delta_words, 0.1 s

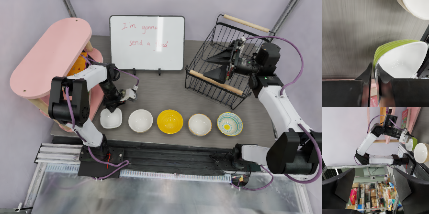R 178 538 450, -93 7 35, 8 100 2, 78. L -234 830 417, 20 95 -22, 5 -24 -97, 3. Camera 887, 0 89 46, 100 0 0

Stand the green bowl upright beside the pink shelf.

R right 0 tipaway 0 open 1 L right 2 down 4 near 12 tipnear 3 tipright 1 close 3
